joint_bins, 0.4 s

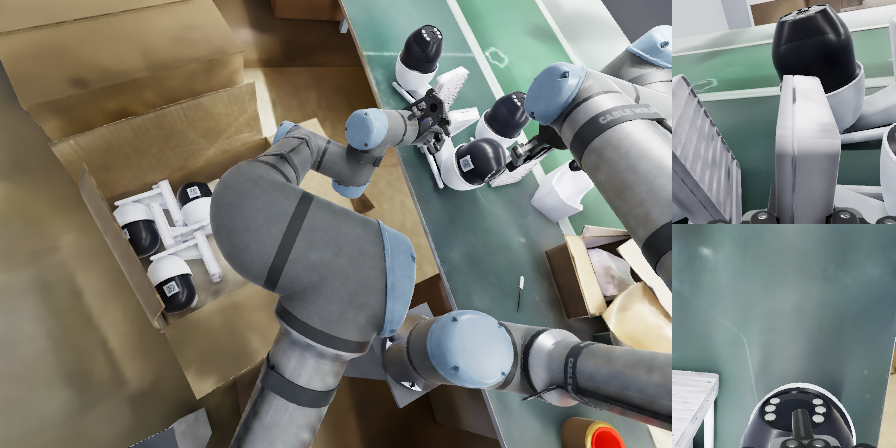R joints -121 -80 -119 -71 90 150, 268 -598 184, 0 0 -100, 4 100 0, 0. L joints -134 -152 -69 11 52 29, 449 -567 93, 7 -92 -39, -99 -1 -16, 25. Camera 123 54 727, 25 -36 -90, -41 -88 24

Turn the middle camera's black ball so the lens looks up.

129 123 122 138 128 128 0 128 128 128 128 128 128 1
